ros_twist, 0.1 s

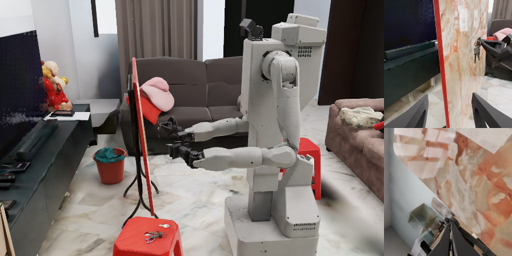R 617 -139 401, 81 32 49, 58 -34 -73, 2. L 563 169 392, 53 -85 5, -85 -53 0, 47. Base. Camera 603 1826 1092, -8 -94 -34, -100 9 0

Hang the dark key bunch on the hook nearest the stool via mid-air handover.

right_twist: {linear: {x: 0.015, y: -0.058, z: 0.055}, angular: {x: 0.54, y: 0.17, z: 0.05}}
right_gripper: {position: 0.000}
left_twist: {linear: {x: 0.000, y: 0.000, z: 0.000}, angular: {x: 0.00, y: 0.00, z: 0.00}}
left_gripper: {position: 0.048}
cmd_vel: {linear: {x: 0.000, y: 0.000}, angular: {z: 0.00}}
